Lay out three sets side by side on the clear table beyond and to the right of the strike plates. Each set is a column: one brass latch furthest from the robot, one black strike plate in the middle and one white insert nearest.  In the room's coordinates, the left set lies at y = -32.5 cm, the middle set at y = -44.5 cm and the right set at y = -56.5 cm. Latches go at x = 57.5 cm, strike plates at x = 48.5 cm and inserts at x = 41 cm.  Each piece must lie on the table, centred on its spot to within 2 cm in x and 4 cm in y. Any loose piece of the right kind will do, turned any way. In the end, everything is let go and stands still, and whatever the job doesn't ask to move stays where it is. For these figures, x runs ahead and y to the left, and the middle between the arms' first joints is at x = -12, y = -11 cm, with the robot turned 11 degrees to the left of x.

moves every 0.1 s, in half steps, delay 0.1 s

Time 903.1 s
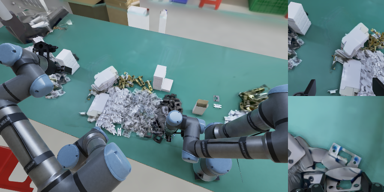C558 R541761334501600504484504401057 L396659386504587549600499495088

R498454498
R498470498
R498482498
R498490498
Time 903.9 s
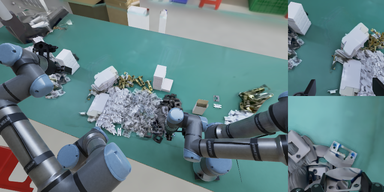C558 R541754334501600504484504401057 L396659386504587549600499495088

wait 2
R503490514
R508478527
R522476576
R536476621
R550482667500502500490
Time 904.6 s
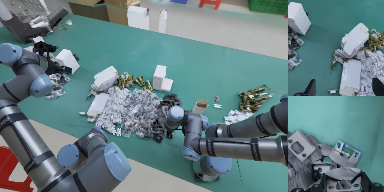C558 R542752338501600504484504401057 L396659386504587549600499495088

R558488698
R564492716500504500490
R569496725
R573498729500504500490
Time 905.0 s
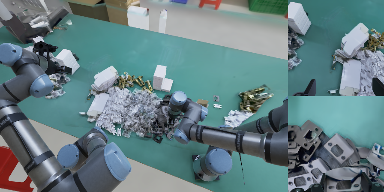C558 R548750360501600504483504401057 L396659386504587549600499495088

R575500731
R587500728500504500490
R597502725500506500490
R625502703
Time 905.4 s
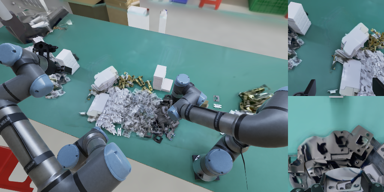C558 R556749387501600504482504402057 L396659386504587549600499495088

R651504680
R684506638500504500490
R707506602
R724512560500504500490
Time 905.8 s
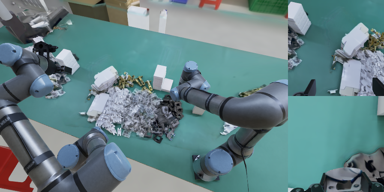C558 R573750410501600504480504402057 L396659386504587549600499495088

R733516529
R717532506
R700548494
R648572492
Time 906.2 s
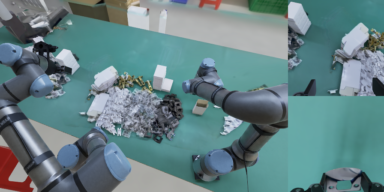C558 R600751415501600505479505402057 L396659386504587549600499495088

R604592492
R562586493
R534574495
R516550497
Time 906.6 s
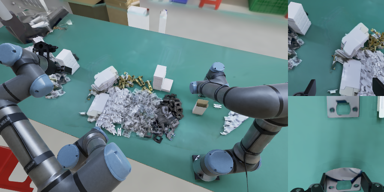C558 R614760415501600505478505402057 L396659386504587549600499495088

R508532497
R504518498
R502510498
R502506496
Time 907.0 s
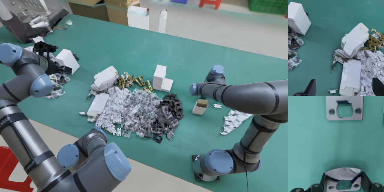C558 R616765415501600505478505402057 L396659386504587549600499495088

R500504496
hold
hold
hold
